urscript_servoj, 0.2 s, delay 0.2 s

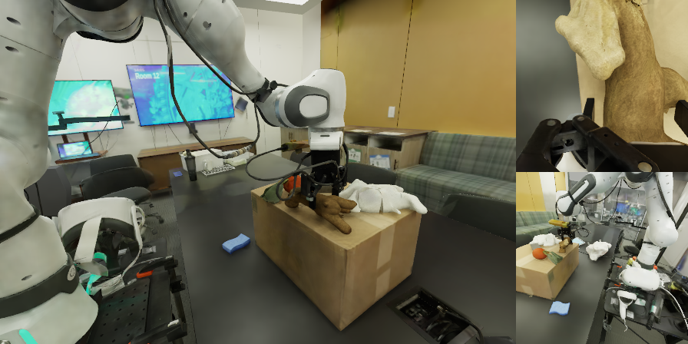R joints 2 26 -3 -105 1 131 85, 642 -2 315, 0 0 -100, 100 6 0, 79. Camera 281 -444 596, 34 89 -30, 92 -37 -7
servoj([0.0413, 0.4477, -0.0472, -1.8372, 0.0129, 2.2874, 1.4893])
rq_move(27)

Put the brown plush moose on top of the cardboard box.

servoj([0.0422, 0.3360, -0.0474, -1.7961, 0.0078, 2.1327, 1.4921])
rq_move(26)
